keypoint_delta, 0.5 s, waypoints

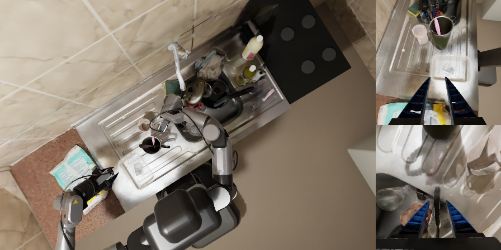R -108 1386 100, -7 99 -14, -90 0 44, 42. L -391 1201 -199, 44 82 37, 65 0 -76, 35. Camera 1423, 0 100 4, 100 0 0

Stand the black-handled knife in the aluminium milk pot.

R499520497462500518538501481 L500500500
